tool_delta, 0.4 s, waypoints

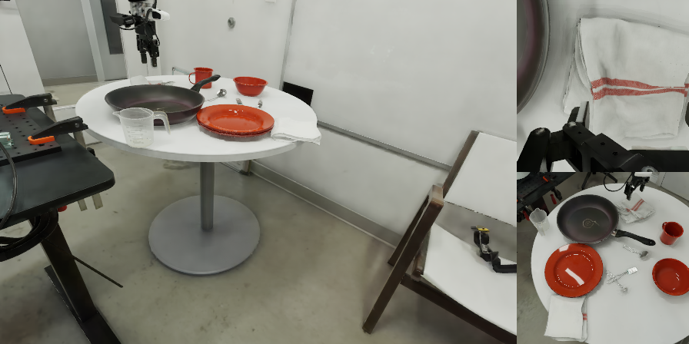R -417 235 1107, 0 100 -1, -68 1 73, 89. Camera 340, 6 53 85, 99 -11 0

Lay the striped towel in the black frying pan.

R493497580500500500500
